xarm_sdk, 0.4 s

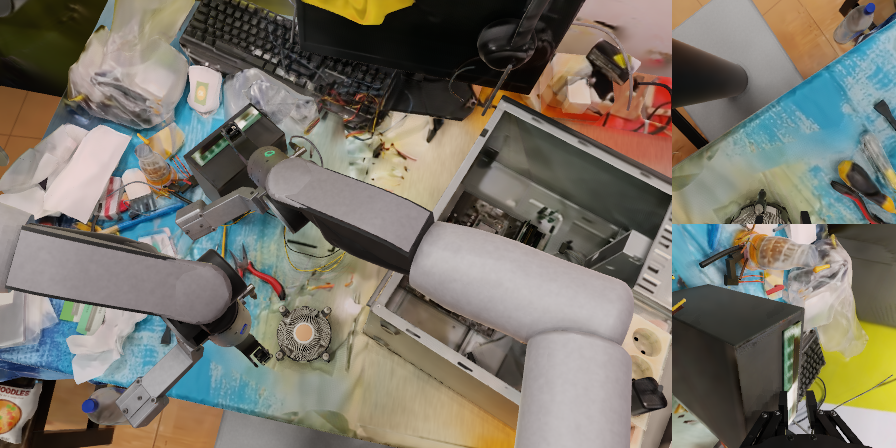R 541 200 179, 57 59 -57, 31 49 81, 16. L 238 100 109, -3 -6 -100, 55 83 -7, 35. Camera 163 -45 883, 35 7 -93, 20 -98 0
right.set_servo_cartesian([541.5, 199.9, 179.2, 125.1, 5.6, 139.7])
right.set_gripper_position(196)
left.set_servo_cartesian([237.6, 100.3, 108.7, -176.2, 0.2, 146.7])
left.set_gripper_position(423)

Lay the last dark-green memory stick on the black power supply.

right.set_servo_cartesian([542.0, 198.6, 185.2, 124.6, 5.4, 139.5])
right.set_gripper_position(202)
left.set_servo_cartesian([237.7, 100.3, 108.8, -176.2, 0.2, 146.8])
left.set_gripper_position(432)
